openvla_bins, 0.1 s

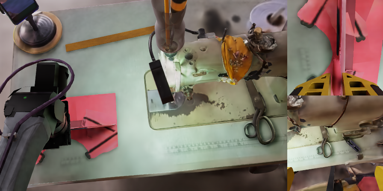R 327 -21 603, 8 -6 100, 100 2 -8, 93. L -206 84 815, -17 25 95, -9 -97 24, 9. Camera 863, -7 -40 -91

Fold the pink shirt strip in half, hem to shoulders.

128 128 128 128 128 128 255 130 138 136 118 130 129 93
